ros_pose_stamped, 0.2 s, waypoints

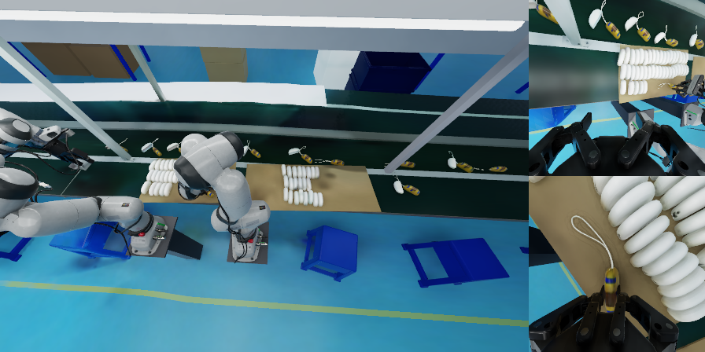R 246 4 32, -1 1 -100, 87 -48 -1, 26. L 250 579 305, 0 -31 -95, 0 -95 31, 90. Camera -237 -406 1084, 51 3 -86, 6 -100 0
right_pose: {position: {x: 0.2465, y: 0.0041, z: 0.0318}, orientation: {x: -0.861, y: -0.508, z: 0.001, w: 0.006}}
right_gripper: {position: 0.0263}
left_pose: {position: {x: 0.2501, y: 0.5786, z: 0.3048}, orientation: {x: 0.988, y: 0.002, z: -0.001, w: 0.155}}
left_gripper: {position: 0.0896}

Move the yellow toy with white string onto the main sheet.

right_pose: {position: {x: 0.2445, y: 0.0015, z: 0.0311}, orientation: {x: -0.859, y: -0.511, z: 0.003, w: 0.003}}
right_gripper: {position: 0.0000}
left_pose: {position: {x: 0.2501, y: 0.5788, z: 0.3048}, orientation: {x: 0.988, y: -0.001, z: 0.004, w: 0.154}}
